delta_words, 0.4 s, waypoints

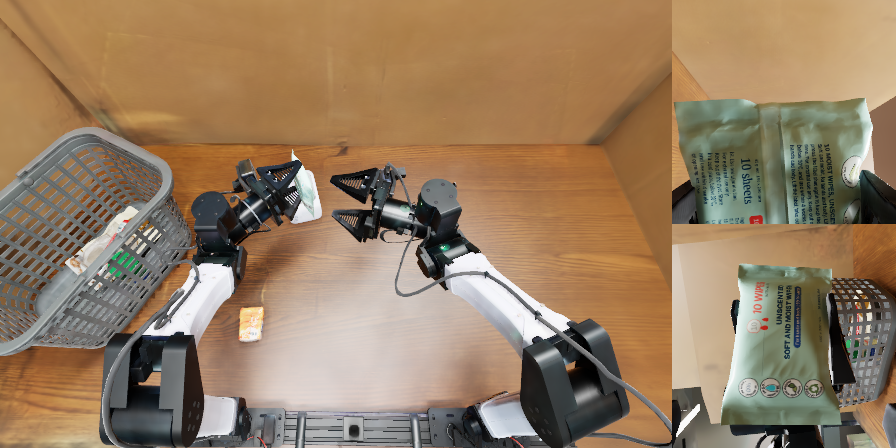R 0 558 352, -94 3 33, -1 99 -11, 101. L -77 565 404, 74 -5 67, -8 -100 1, 67. Camera 858, -1 88 47, 100 1 0

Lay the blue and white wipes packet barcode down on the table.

R left 62 down 1 away 10 tipaway 0 L right 0 close 3
